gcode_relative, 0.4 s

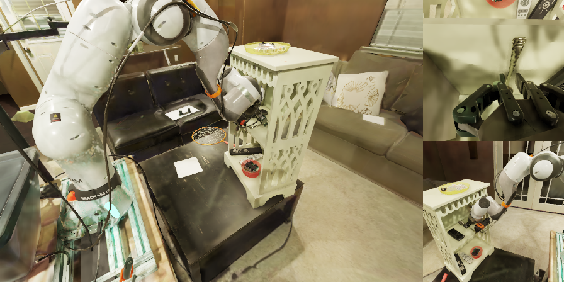R 743 67 413, 61 -11 -78, 18 98 0, 26. Camera 117 -530 894, 39 72 -58, 87 -50 -4

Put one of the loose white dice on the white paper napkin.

G91 G1 X-52.0 Y9.5 Z13.7 A0.0 B0.0 C0.0 S25.6
